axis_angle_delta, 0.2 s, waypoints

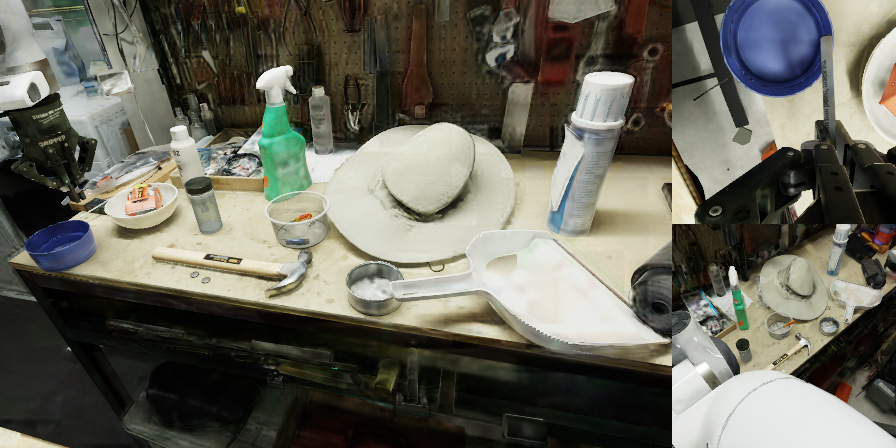R 429 16 131, 0 2 -100, 97 -24 -1, 8. Camera -16 -611 441, 78 28 -56, 28 -96 -8

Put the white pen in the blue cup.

position: -1.6 2.4 -2.4; rotation: 0.06 -0.99 -0.09 0.7; gripper: 0.0
